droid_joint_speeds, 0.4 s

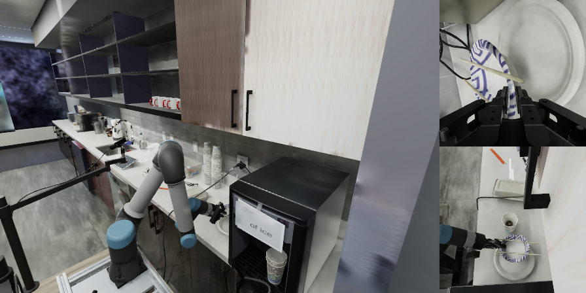R joints -212 -56 138 -222 -68 76, 572 -92 104, 80 -6 -59, -58 11 -80, 12. Camera -248 -848 890, 69 66 -29, 69 -72 0

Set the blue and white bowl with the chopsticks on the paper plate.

[-0.05, 0.08, -0.02, -0.05, 0.04, -0.03, 0.86]
